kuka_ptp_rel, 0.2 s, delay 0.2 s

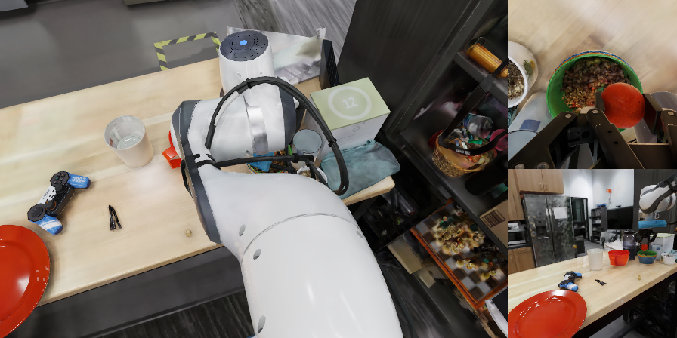R joints -13 -18 4 -133 -2 121 36, 469 -89 112, 7 -8 -99, 70 72 -1, 41. Camera 96 49 773, 43 -16 -89, -33 -94 1

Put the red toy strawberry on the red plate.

PTP_REL {A1 1.48, A2 -1.73, A3 2.24, A4 -1.55, A5 0.85, A6 -0.02, A7 3.12}
GRIP(1.3)
